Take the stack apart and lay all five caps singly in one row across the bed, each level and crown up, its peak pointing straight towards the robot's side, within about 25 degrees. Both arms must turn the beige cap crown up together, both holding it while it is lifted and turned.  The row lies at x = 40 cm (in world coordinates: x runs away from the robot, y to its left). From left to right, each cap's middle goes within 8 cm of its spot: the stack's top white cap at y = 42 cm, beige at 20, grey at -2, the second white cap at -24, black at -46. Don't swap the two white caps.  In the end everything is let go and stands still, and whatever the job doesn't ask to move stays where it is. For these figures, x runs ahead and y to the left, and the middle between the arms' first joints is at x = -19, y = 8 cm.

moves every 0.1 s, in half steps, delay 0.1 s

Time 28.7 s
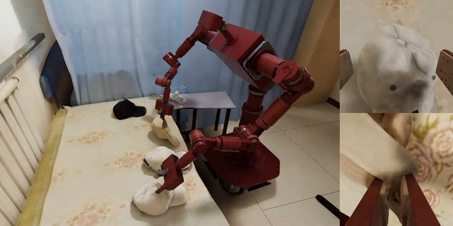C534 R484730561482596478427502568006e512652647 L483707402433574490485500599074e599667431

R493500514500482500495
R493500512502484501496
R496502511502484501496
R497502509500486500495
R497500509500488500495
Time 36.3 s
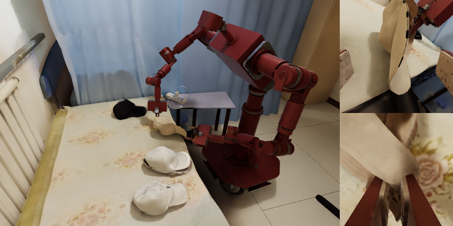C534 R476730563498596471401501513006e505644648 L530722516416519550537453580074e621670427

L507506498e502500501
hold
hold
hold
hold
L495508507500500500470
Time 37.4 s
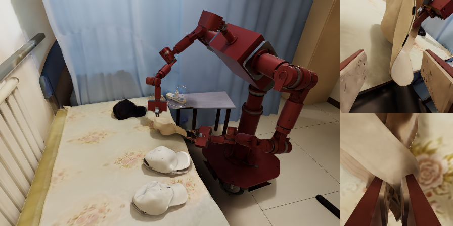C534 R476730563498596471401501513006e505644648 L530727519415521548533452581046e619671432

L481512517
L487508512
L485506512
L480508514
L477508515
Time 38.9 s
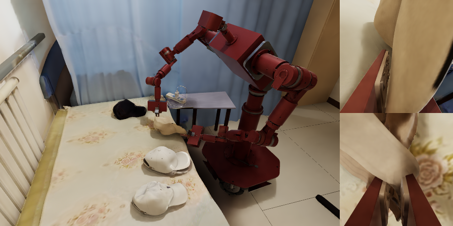C534 R476730563498596471401501512006e505644648 L519732527414521547533453582008e609671446

L500500500502500501493
L500500500501500498494
R500488500 L500488500
R500476500 L501476498
R500474500 L501474498
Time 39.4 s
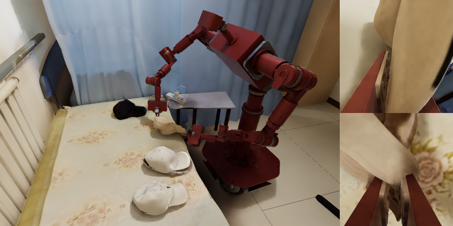C534 R476729563498596472401502513006e504643649 L519731528415521547533453582007e610671445

R500474500 L500474500
R500472500 L500472500
R501472498 L501474498
R499484497 L500486500
hold
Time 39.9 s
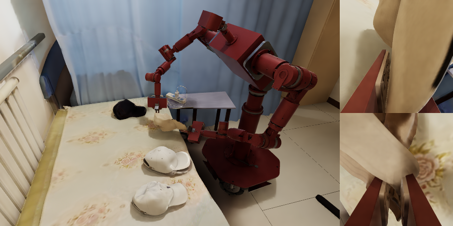C534 R476722563498596472401501513006e503641651 L519724528415521547533453582007e612671440

hold
hold
R501488498494500504495 L499488497496500505494
R499476497490500509495 L497476497490500509494
R500478500490500509495 L499476497488500509494
R498478499484500513495 L497476497484500513494
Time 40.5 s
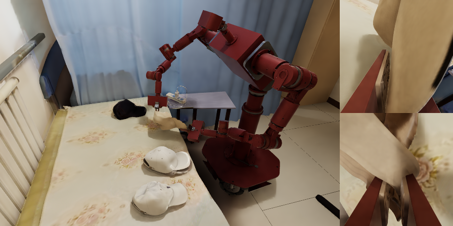C534 R476719563494594467401498513006e503639654 L519721527414520546535458584007e612671439

R496476499479500518495 L496474494479500518494
R500484500485500512495 L499482497485500512494
R499486497483500513495 L498482495484500513494
R498478495476500519495 L496474492478500520494
R498486499485500512495 L497484497485500512494
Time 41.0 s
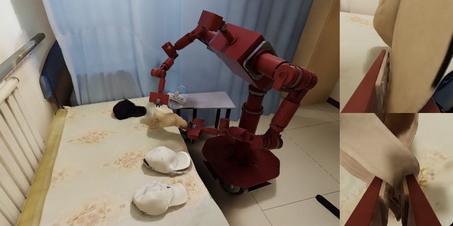C534 R475713562481585451402486514006e508638665 L518715526411515543540479589007e613671438

R498488499485500512495 L497484497485500512494
R498480495476502519495 L496476492479500518494
R499486497484502513495 L498482495485500512494
R499486497485500512495 L497482497485500512494
R495478496477500517495 L494474494479500518494
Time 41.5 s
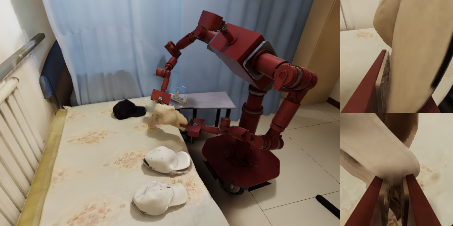C534 R475709561470573438405476518006e515638674 L517710525410510541542499591007e614671437

R499486497484500513495 L498482495484500513494
R499486497485500512495 L498482495484500513494
R498480495479500516495 L496474494479500518494
R498486499483502513495 L495480496484502513494
R499486497483502513495 L496480494484502513494
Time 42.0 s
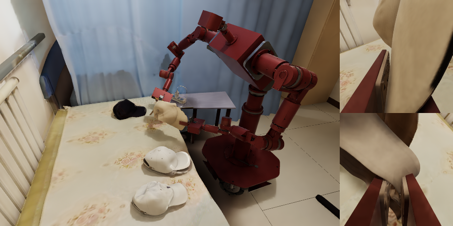C534 R474703560461555427409466523006e522640679 L517704523409505540540522589007e614671436

R498480495479500516495 L496474494479500516494
R499484497483500511495 L498480495484500513494
R499484497483500513495 L498480495484500513494
R496478494479502516495 L496474494479500516494
R497484497483502513495 L497478497484500513494
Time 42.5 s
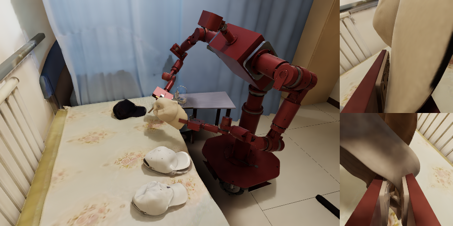C534 R474698559454535419414459531006e528644681 L516698522409499540536542583007e613671434

R499484497483500513495 L498480495484500515494
R496478494479500516495 L496474494481500517494
R495482496483500513495 L496478494483500513494
R497480497483500513495 L498478495483500513494
R496478494479502516495 L498472495481500517494
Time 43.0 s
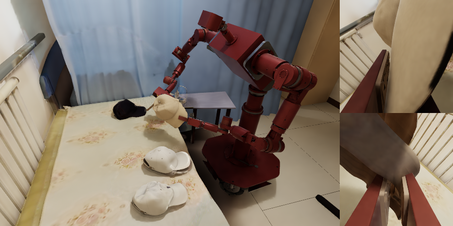C534 R473692558450514414420453539006e534649679 L515692521409493541529560574007e613670432

R496480494483502513495 L498476495484500515494
R498478495483500513495 L498476495482500515494
R495476496479500516495 L498474495479500516494
R495480496482500515495 L498478495482500515494
R495478496483502513495 L497476497484500515494
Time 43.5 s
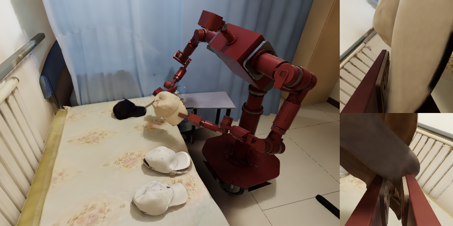C534 R472687557450491414428450547006e537655673 L514686519410488543520576562007e612669429

R493476495480502514495 L497472497482500515494
R496478494482500515495 L498474495482500515494
R495476496482500515495 L498474495482502515494
R495474496480502514495 L497472497481500517494
R495478496483502513495 L497474497482500515494
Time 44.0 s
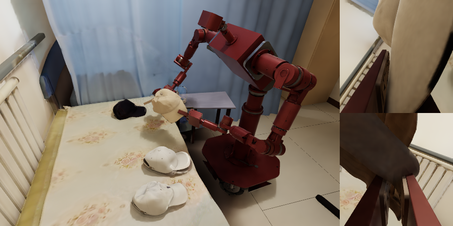C534 R472681556452470418435450557006e538661664 L514679518413483546509587548007e611668426

R496476494482500515495 L499474497482500515494
R495474496479500516495 L499472497481500517494
R495474496480502514495 L499474497482500515494
R494474494483502513495 L499474497482500515494
R495474496482500515495 L499472497482500515494
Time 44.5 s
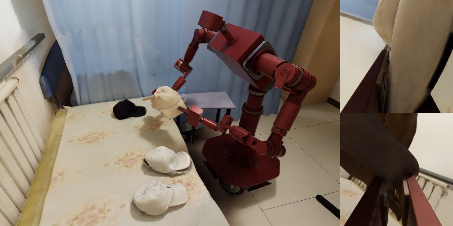C534 R471675554457450425442452566007e537666652 L513673518415480549496595532007e610667422

R495476496482500515495 L499474497482500515494
R493476495483502513495 L499474497482500515494
R495472496480502514495 L501472498482500515494
R495474496480500514495 L501474498482500515494
R494480498489502507540 L501480498490502509494
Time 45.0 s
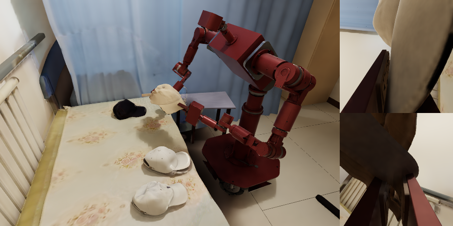C534 R471668554465432435448456574007e533667637 L513666517418477553483597515007e609665419

R496484499497502501540 L500484500
R500494500501498498540 L499492502499500502495
R499498502501498498529 L500498500500498500495
R499500502498500499512 L500500500497498501495
hold
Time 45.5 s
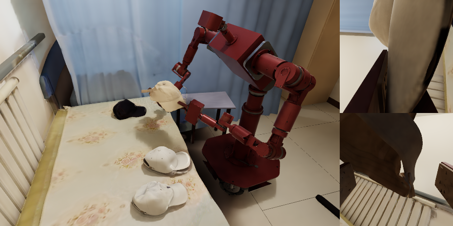C534 R469666554466430437451456575073e532667635 L513663516419476554481597514006e609665417

hold
hold
L492486486e500496489
L483448460501498498495e504486465
L484416445e507480451
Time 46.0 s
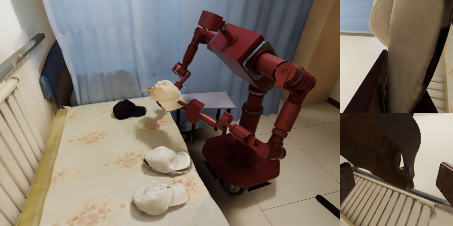C534 R469666554465430437451457575074e532667635 L512660514419476553481597514006e609664416

L494426459500502500495e505484462
L497468484e504492484
L497494497
hold
hold
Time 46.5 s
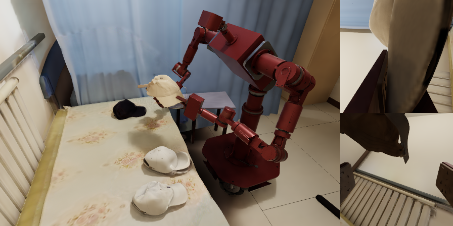C534 R469666554465430437451457575074e532667635 L510648507418476553481597514006e610662409

hold
L499502497e499500502
L492506493503494499495e497500503
L483514483506488496495e489500507
L475522474506484494495e486500508
L470528466509478493495e481500510
L466536458510474491495e476498513
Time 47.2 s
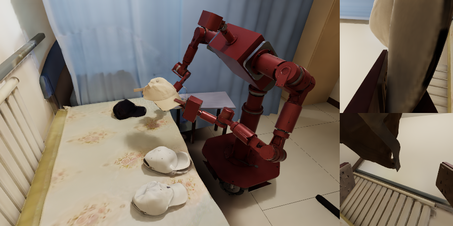C534 R469666554465430437451457575074e532667635 L506651502413477543482597516006e608661411

L467546452509470488495e476498515
L471552440507466488495e473498516
L477556434505464487495e473496516
L481560425502460488495e470496519
L490562417498458489495e470496519
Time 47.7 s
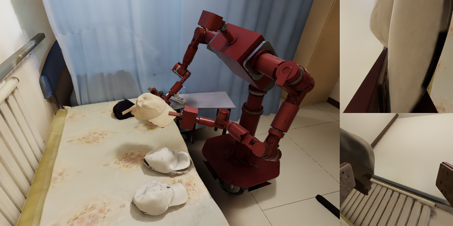C534 R469666554465430437451457575074e532667635 L498665486402486512488598519006e601661415

L501556415496458488495e472494518
L510550414495458492495e472494519
L518544415492458493495e472494519
L526534418489460494495e474494518
L529526426489464496495e477494515
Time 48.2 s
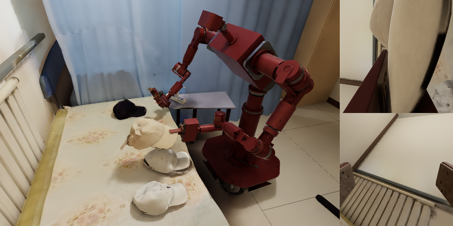C534 R469666554465430437451457575074e532667635 L500680463404494473491599510006e594659420

L531516433491468497495e480494514
L531510443490472498495e483494513
L527504455490476498495e487496512
L522500470494482500495e490498509
L512500483496492501495e494498504
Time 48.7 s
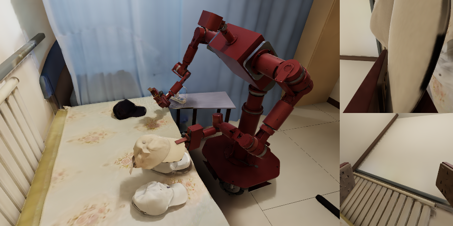C534 R469666554465430437451457575074e532667635 L508683447415493449493600498006e589658423

L505500493e498500499
hold
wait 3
R499502497e499500502
R498504489503498497500e502500501
R494508475505498491500e504502499
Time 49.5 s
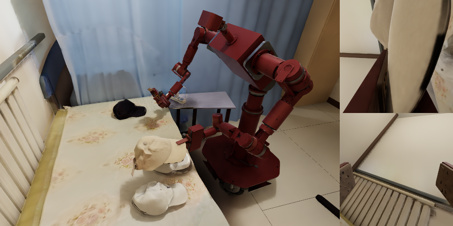C534 R469666554465430437450457575074e532667634 L509683446416492447493600497006e588658423

R492514463506498489500e505502491
R494518453507498486500e505504485
R494522440509496482500e507504486
R494528434511496481500e509504480
R494528428512496479500e509504480
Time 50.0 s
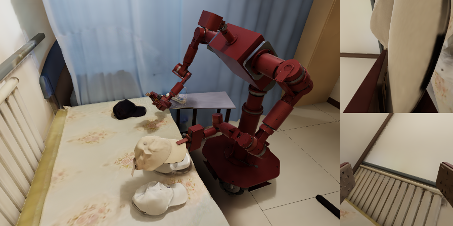C534 R467671542458440432443459571074e534668632 L509683446416492447493600497006e588658423

R498532423513496477500e510504478
R502534418515494476500e513504475
R507536415516494474500e513506475
R512538415518496475500e514504473
R514540414518496475500e515504471
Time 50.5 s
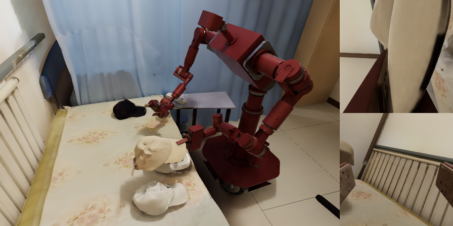C534 R467680520450462422431464562074e537669626 L509683446416492447493600497006e588658423

R520540416518496475500e514504469
R525538420520496473500e515502471
R529536426520496475500e516502474
R532536431520496475500e517502470
R533532438520498475500e517502472
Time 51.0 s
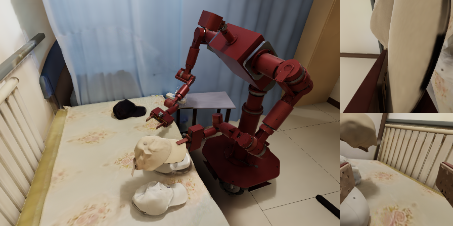C534 R473691498447490416420472554074e541670618 L509683446416492447493600497006e588658423

R537530445521498478500e516500474
R537528452521498478500e516500474
R537522458520500480500e516500474
R538520467519500482500e515498476
R536516473517500483500e513498477
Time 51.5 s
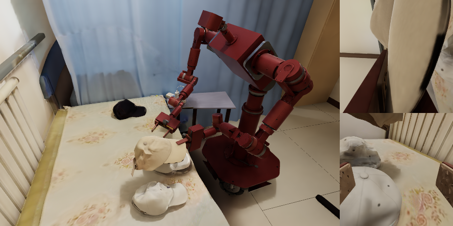C534 R482699484449517416415480548074e545670611 L509683446416492447493600497006e588658423

R534516478515502482500e515498478
R534512483514502484500e514498480
R530508488515502488500e511498483
R524506492512502490500e510498484
R521504495509500493500e509498488
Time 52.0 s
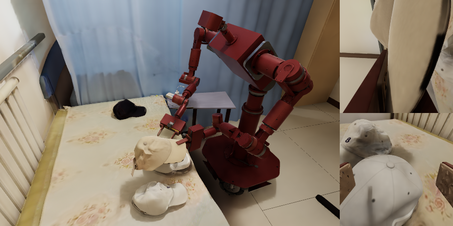C534 R491702479451536421413486547074e548670606 L509683446416492447493600497006e588658423

R517502495507500492500e506498489
R511502498506502494500e503498491
R507500498e501500496
Re501500498
hold
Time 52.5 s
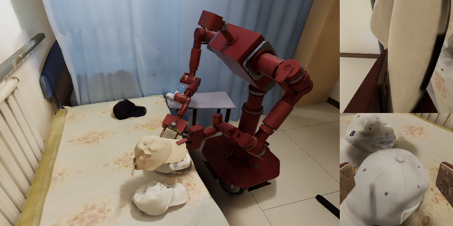C534 R495703479453543423413488547074e549669603 L509683446416492447493600497006e588658423

hold
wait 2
R495506492503498497480
R492512482505498493480
R489512479505498491494 Le475486504
R490510481506498494500 Le468480505
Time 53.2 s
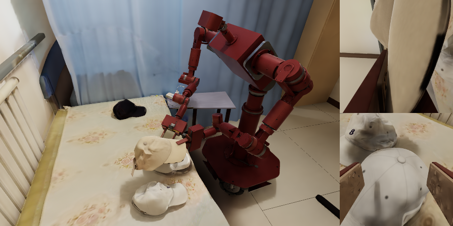C534 R493704476455546424412490546057e546668601 L509683445416492447493600496006e588658423

R490512481506500494500
R490514479505500493500
R490512481505498493500
R491512484505498493500 Le462476510
R491510484504500495500 Le460474511
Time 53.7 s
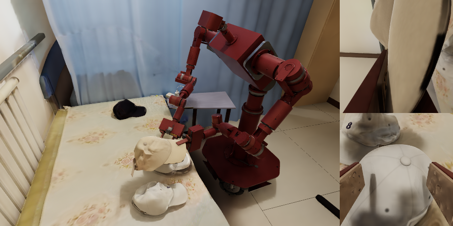C534 R491708471459553426411494545056e540663594 L509683445416492447493600496006e585656423

R493510485504500495500
R494510487504498495500e472480483
R493508489504498495500e471480485
R493506489 Le468478512
R495506490503500497500 Le468478512
